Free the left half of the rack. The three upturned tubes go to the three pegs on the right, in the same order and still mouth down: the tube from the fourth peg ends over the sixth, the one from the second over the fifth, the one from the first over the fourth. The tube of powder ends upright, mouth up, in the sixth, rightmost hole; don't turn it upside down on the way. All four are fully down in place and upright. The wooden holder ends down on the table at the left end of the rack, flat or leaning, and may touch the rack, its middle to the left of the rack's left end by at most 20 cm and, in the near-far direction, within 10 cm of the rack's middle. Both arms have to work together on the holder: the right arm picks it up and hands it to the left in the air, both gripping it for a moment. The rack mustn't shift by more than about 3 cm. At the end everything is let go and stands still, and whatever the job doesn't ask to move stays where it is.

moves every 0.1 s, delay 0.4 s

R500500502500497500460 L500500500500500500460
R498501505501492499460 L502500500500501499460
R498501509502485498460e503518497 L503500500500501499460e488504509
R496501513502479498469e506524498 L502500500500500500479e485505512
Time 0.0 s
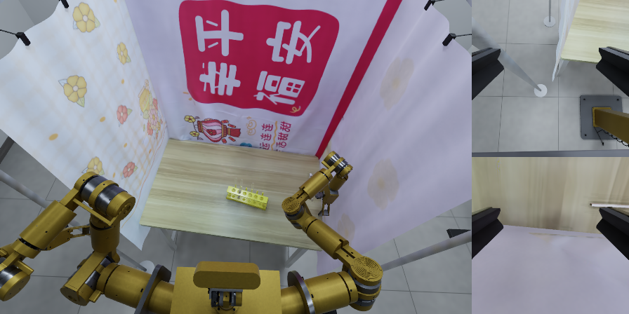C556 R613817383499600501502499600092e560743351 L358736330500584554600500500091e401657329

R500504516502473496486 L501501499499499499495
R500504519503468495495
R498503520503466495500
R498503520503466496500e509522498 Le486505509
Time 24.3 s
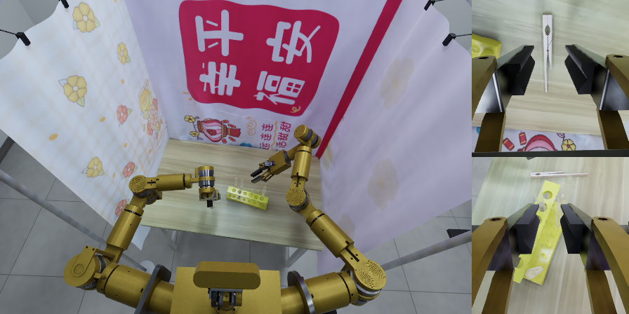C556 R517787410439579496494500600023e559720351 L468815392496594533401499489033e406727365

R500509499e500499500
R500503499e501496501
R498499499
hold
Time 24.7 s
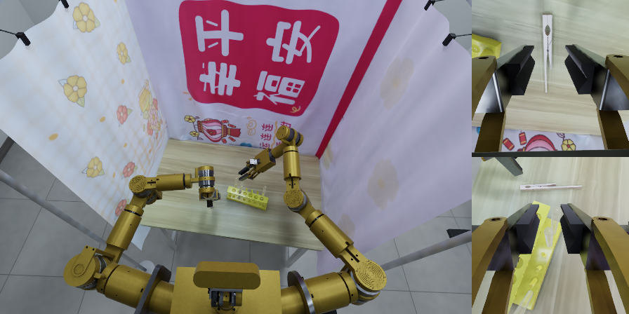C556 R508791412441581497494499600023e557719350 L468815392496594533401499489033e406727365

hold
hold
R499506501
R498511501
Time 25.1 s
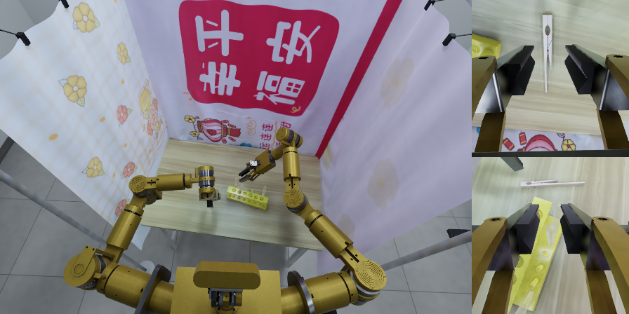C556 R509792411441581497494500600023e557720349 L468815392496594533401499489033e406727365

R499518500
R500523500
R500520499
R500516499
R500508499
R500503499
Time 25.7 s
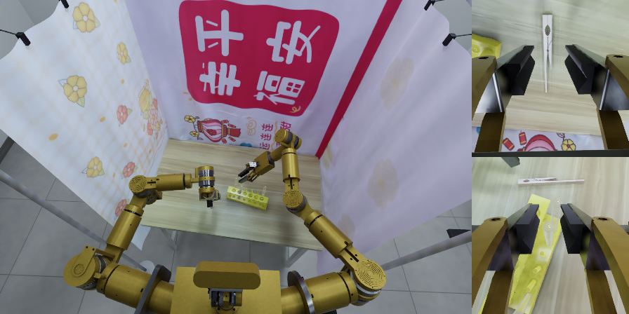C556 R508798412441581497494499600023e557722350 L468815392496594533401499489033e406727365

hold
hold
R500500500500500500484
R500500500500500500484
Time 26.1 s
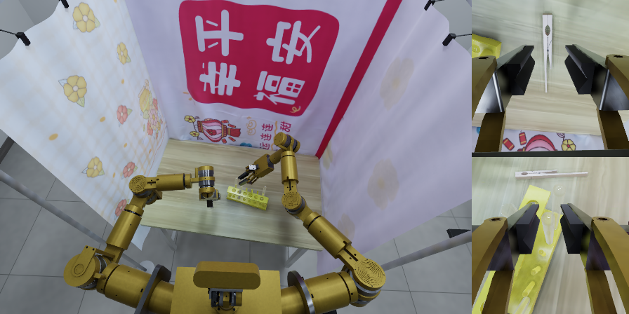C556 R508802412441581497494499600023e557725350 L468815392496594533401499489033e406727365

R500500500500500500492
hold
hold
hold
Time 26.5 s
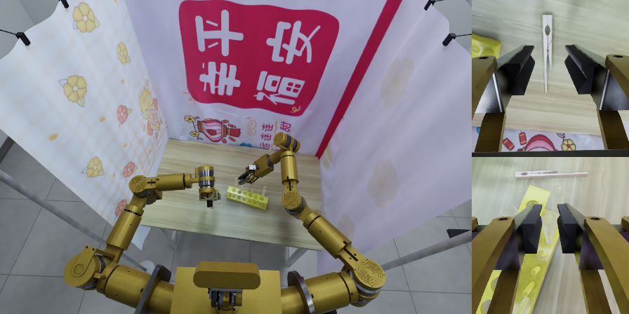C556 R508802412441581497494499600012e557725350 L468815392496594533401499489033e406727365

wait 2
R500493500
R500486500
R500470501
R500456501
R500450502
R501450503
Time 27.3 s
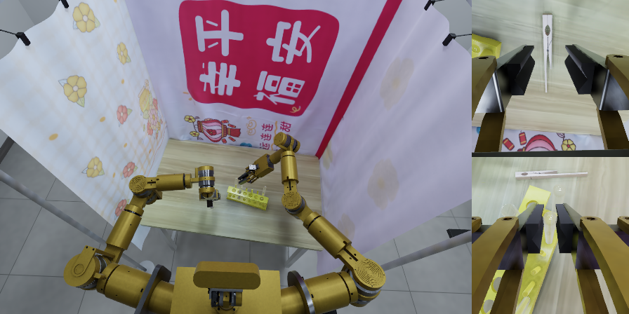C556 R508800412441581497494499600012e557722350 L468815392496594533401499489033e406727365

R506463501
R511477500
R521489496500502500490
R531496493
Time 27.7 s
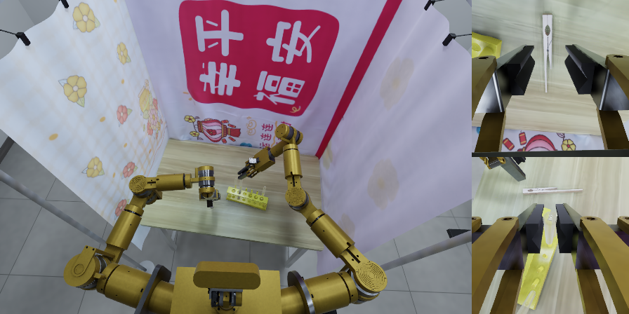C556 R507781411441581496494500600012e559714350 L468815392496594533401499489033e406727365

R537499490500503500490
R542502487500504500504
R531509492500504501500
R519517496500502501490e499524503
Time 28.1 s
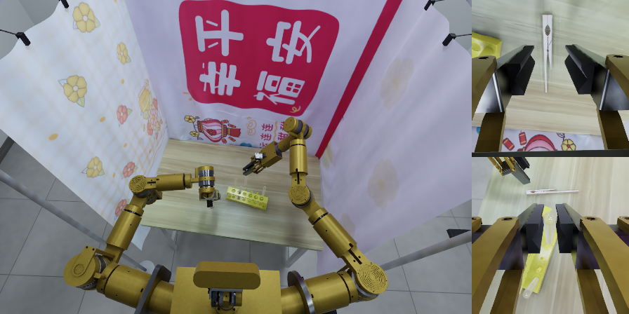C556 R517774410441581498495499600012e559710349 L468815392496594533401499489033e406727365

R509517498e500522503
R503516499500500499504
R501508500
R500502499499500500490
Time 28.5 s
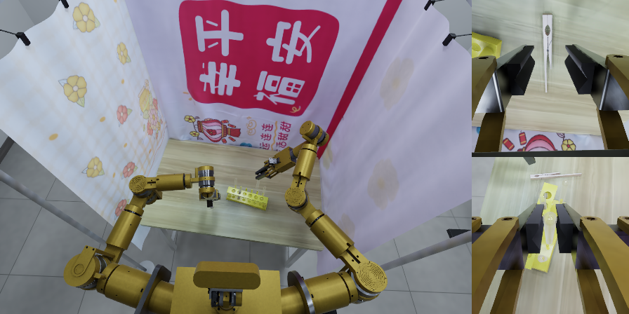C556 R529777405440580500498499600012e557715349 L468815392496594533401499489033e406727365

hold
R500500501500500500504
hold
R500500500500500500490
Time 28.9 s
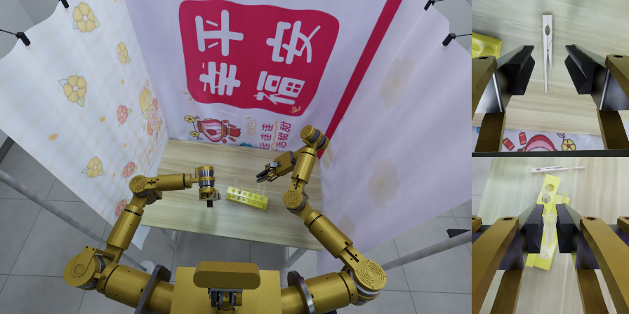C556 R530781404441580499499500600012e557720349 L468815392496594533401499489033e406727365

hold
R500500501500500500504
R501500502
R501502501500500500490
